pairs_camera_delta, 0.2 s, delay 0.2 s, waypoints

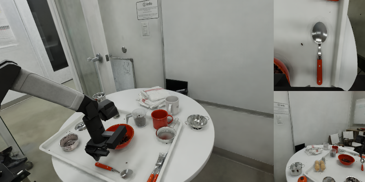R -152 261 657, 26 89 38, -41 46 -79, 43. Camera 592, -14 -89 -44

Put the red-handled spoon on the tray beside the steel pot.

position x=+16 y=+25 z=+9 rotation rx=-0.2 ry=-0.4 rz=+0.0 grip=-5
